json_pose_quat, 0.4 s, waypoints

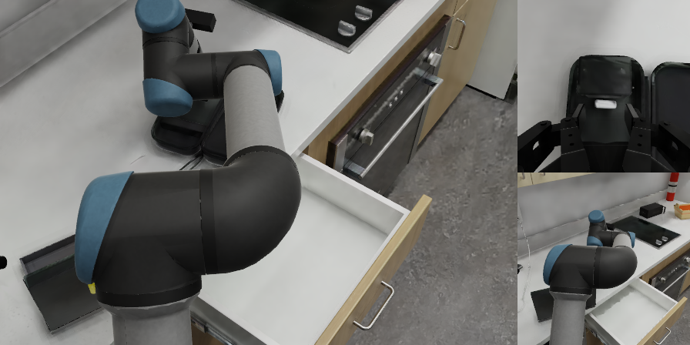R 852 142 66, 40 -13 -91, -31 -95 0, 46. Camera -118 38 952, 64 -1 -77, -2 -100 0
{"arm": {"position": [0.852, 0.142, 0.066], "rotation": [0.032, 0.965, -0.151, 0.213], "gripper": 0.046}}

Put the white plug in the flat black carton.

{"arm": {"position": [0.857, 0.139, 0.035], "rotation": [0.033, 0.965, -0.151, 0.212]}}
